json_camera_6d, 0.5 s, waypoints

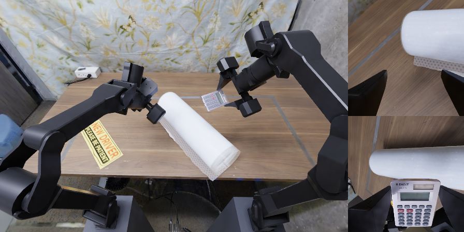R 165 -67 547, -37 32 87, 39 91 -17, 52. L -101 -51 656, 22 -1 98, 74 65 -16, 67. Camera 623, -1 -68 -73
{"right": {"position": [0.165, -0.067, 0.547], "rotation": [0.844, -0.275, 0.461, 0.387, 0.906, -0.169], "gripper": 0.052}, "left": {"position": [-0.101, -0.051, 0.656], "rotation": [0.630, -0.762, -0.148, 0.744, 0.647, -0.165], "gripper": 0.067}}

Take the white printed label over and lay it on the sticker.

{"right": {"position": [0.165, -0.067, 0.547], "rotation": [0.843, -0.276, 0.462, 0.388, 0.907, -0.166], "gripper": 0.012}, "left": {"position": [0.066, -0.042, 0.528], "rotation": [0.742, -0.472, -0.476, 0.458, 0.876, -0.154], "gripper": 0.068}}
